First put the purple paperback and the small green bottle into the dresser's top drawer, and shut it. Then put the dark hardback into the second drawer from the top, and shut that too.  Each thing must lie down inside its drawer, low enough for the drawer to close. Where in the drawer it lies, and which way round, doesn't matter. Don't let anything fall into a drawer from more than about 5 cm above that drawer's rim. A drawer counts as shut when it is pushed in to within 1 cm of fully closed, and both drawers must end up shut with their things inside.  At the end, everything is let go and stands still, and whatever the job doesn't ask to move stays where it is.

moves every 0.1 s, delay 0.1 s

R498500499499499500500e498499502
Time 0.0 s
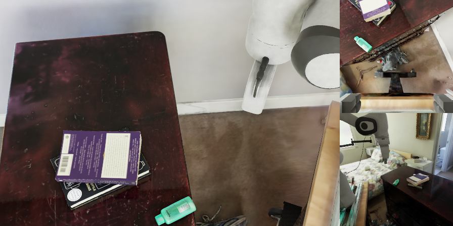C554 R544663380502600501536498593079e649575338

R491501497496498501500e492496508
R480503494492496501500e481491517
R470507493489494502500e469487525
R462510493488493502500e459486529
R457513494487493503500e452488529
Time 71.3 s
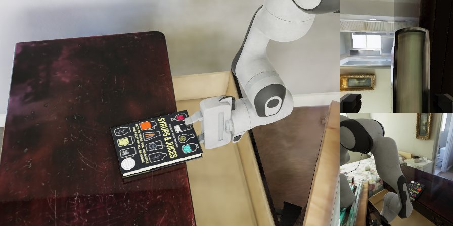C554 R509739405405509472509600502078e576616410

hold
hold
R500500499500500501460
R500500499500500501460
R500500500500500501460
R500500501500500500460
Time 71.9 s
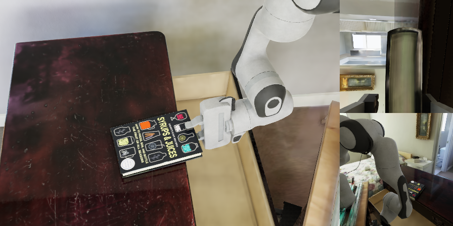C554 R510739405405509472509600502033e576616410

R500499501500500500474
R500499500500500500475
R500499500500500500475
R506485502501498500490
R512471503501496499490
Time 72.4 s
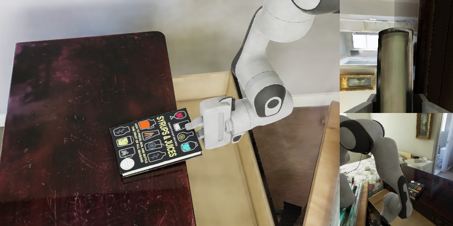C554 R510739405405509471509600503026e577615410

R522470505502489498490
R528480505503483498490
R529493506502480498490
R527494507502481499490
R524492506502480499490
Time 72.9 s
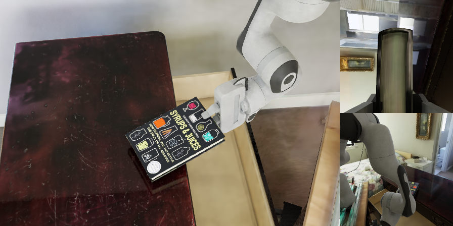C554 R522729408415514449511599510025e581606407

R523491506501480499490
R522492506500480499490
R521494506500480499490
R519496505501480499490
R518498505501480499490
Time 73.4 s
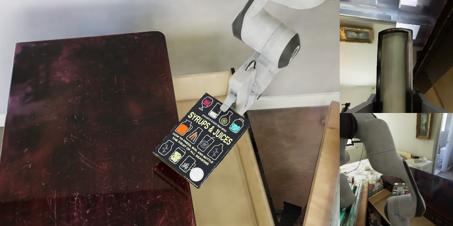C554 R533726410436518425508598516025e583606408

R517499503500480499490
R517500503500480499490
R515505503502481499490
R513508503504481499490
R504513501507484498490e482509493
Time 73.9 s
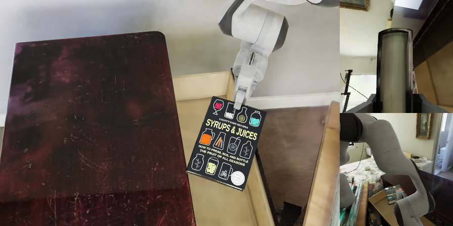C554 R543727412470522407504597522025e579610409

R497517500509487498490e480508490
R491517499509493498490
R492513499506496498490
R496506501
R496504502502499500490
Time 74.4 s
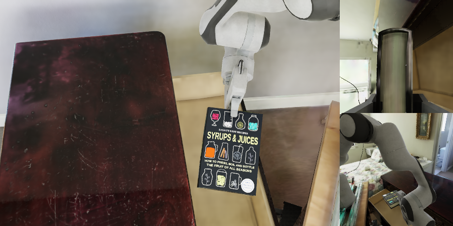C554 R541734413486536408503593536025e572612405

R495505500503499499490
R495505499503499499490
R496504498502498499490
R496504500502498499490
R497504501
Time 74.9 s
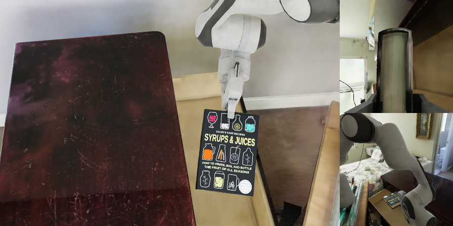C554 R539736413488540409503592540025e571613404

R496504500502498499490
R497506500503496499490
R497504501502496499490
R498501499
hold
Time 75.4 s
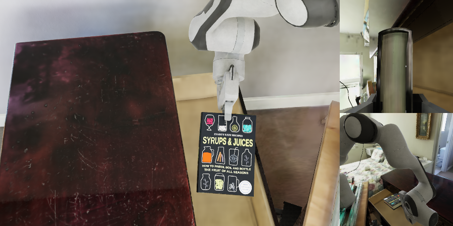C554 R538738413494544411503590544025e569613403

hold
hold
hold
hold
hold
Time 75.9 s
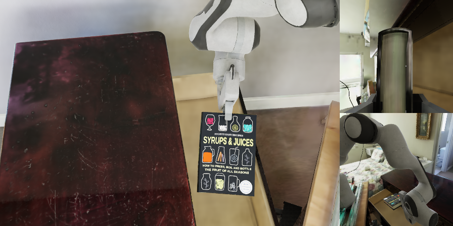C554 R538738413494544410503590544025e569615403

hold
R500512500
R500524500
R500536500
R499537500
R499534502
R499534502
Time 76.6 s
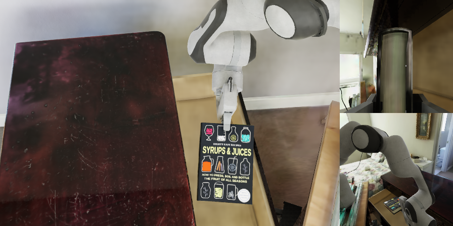C554 R538752413494543410503590543025e566625406

R499536501
R499536501
R499535501
R499535502
R499535501
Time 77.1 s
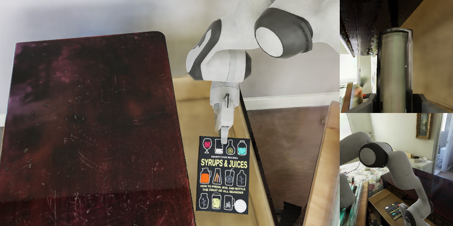C554 R538769413494544410503590543025e565640410

R499534501
R499519501
R499515502
R499515502
R500515500
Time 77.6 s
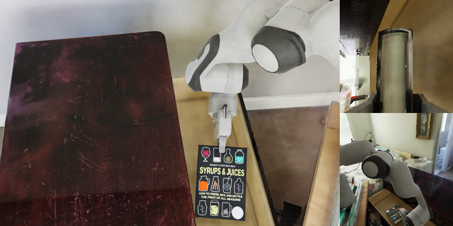C554 R538782413494544410503590544025e565652411

R501514499
R499509501
R499508502
R501509500
R500508500
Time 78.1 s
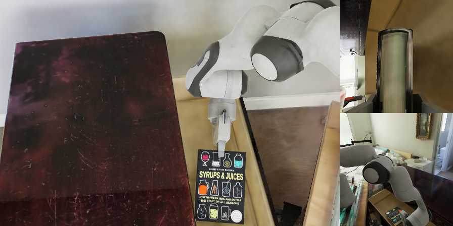C554 R538788413494544410503590543025e566658411

R499505501
R500506500
R500506500
R500506500
R500506500
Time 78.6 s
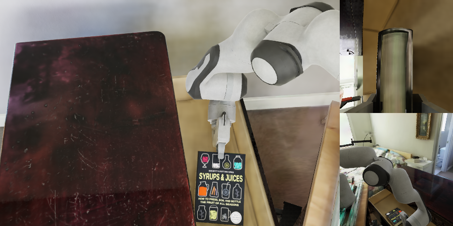C554 R538791413494544410503590544025e566661411

R500506501
R500505501
R501502500
hold
hold
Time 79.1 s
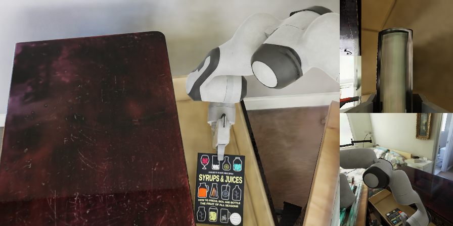C554 R538793413494544410503590543025e566663411

hold
R500503500503501500540
R500506499505501499540
R500514498512500499540
R500519496516499499529
R500522495519500499511
R501521495519500499508
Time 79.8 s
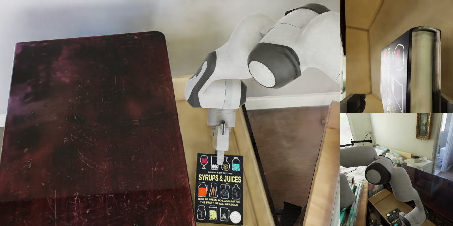C554 R538798413494558419504581558073e563660408

R502521498518500499500
R501518498516500499500
R500513498511500499500
R501509499508500500500
R502504507504500500500
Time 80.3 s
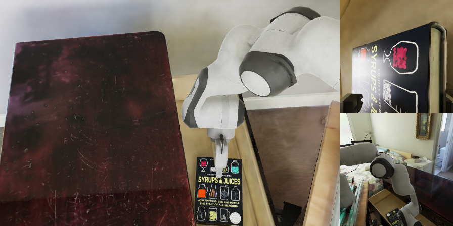C554 R538807411496577436506564577077e557658402

R502502514
R502500519
R502500519
R503487513
R502473509
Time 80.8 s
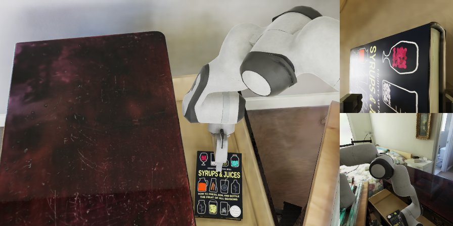C554 R538806418495578438506562578077e558657403

R507458511504500504500
R513454516507499508500
R516461516510498511500
R513469514510495512500
R509476512512495512500
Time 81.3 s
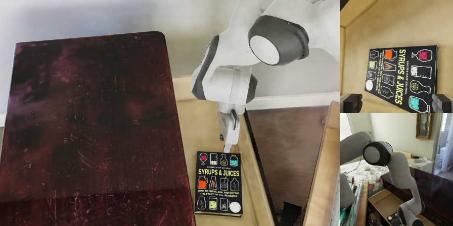C554 R542786425487583445496555584077e561637406

R510478512512496512500
R514480514511499513500
R517483515510502513500
R513492509506502508500
R505499501503501502500
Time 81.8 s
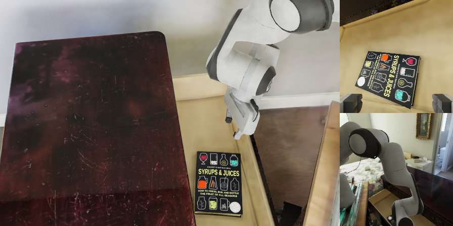C554 R548776432470587460484536592077e570624410

R497503497
R498503499
R503503502
R504503503
hold
